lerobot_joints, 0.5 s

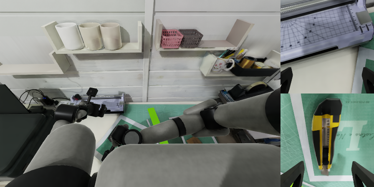R joints -36 5 -99 -106 -69 45 -91, 269 137 88, 15 -8 -99, 50 87 0, 59. L joints 29 38 28 -144 25 67 -23, 446 301 143, 64 -17 -75, -25 -97 1, 90. Torso joints 702. Base. Camera 62 60 656, 70 -1 -71, -1 -100 0
{"right_j1.pos": -35.5, "right_j2.pos": 4.7, "right_j3.pos": -98.5, "right_j4.pos": -105.5, "right_j5.pos": -69.1, "right_j6.pos": 44.7, "right_j7.pos": -91.3, "right_grip.pos": 66, "left_j1.pos": 29.0, "left_j2.pos": 37.8, "left_j3.pos": 28.1, "left_j4.pos": -143.9, "left_j5.pos": 24.7, "left_j6.pos": 67.0, "left_j7.pos": -22.9, "left_grip.pos": 100, "t1.pos": 702.5, "forward.pos": 0.0, "left.pos": 0.0, "turn_left.pos": 0.0}

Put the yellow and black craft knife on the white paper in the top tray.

{"right_j1.pos": -31.5, "right_j2.pos": 8.9, "right_j3.pos": -93.5, "right_j4.pos": -100.4, "right_j5.pos": -57.6, "right_j6.pos": 36.7, "right_j7.pos": -78.7, "right_grip.pos": 67, "left_j1.pos": 29.0, "left_j2.pos": 37.8, "left_j3.pos": 28.1, "left_j4.pos": -143.9, "left_j5.pos": 24.7, "left_j6.pos": 67.0, "left_j7.pos": -22.9, "left_grip.pos": 99, "t1.pos": 702.5, "forward.pos": 0.0, "left.pos": 0.0, "turn_left.pos": 0.0}
